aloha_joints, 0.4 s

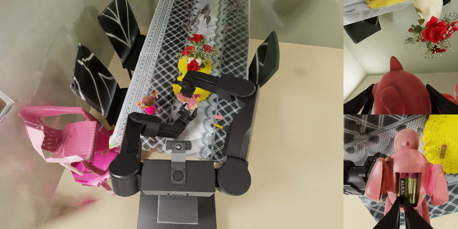R joints -98 16 115 -73 -101 9 71, 522 -56 241, 2 -1 -100, 89 -46 2, 5. L joints 58 -7 -113 77 -111 -60 -26, 520 -86 134, 87 -49 6, 44 82 36, 66. Camera -160 4 1281, 47 3 -88, 3 -100 -2
[1.011, -0.116, -1.970, 1.351, -1.940, -1.039, -0.462, 0.66, -1.717, 0.271, 2.008, -1.269, -1.757, 0.158, 1.237, 0.05]

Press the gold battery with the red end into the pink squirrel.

[1.009, -0.115, -1.970, 1.349, -1.937, -1.041, -0.466, 0.25, -1.690, 0.268, 2.022, -1.270, -1.739, 0.145, 1.219, 0.05]
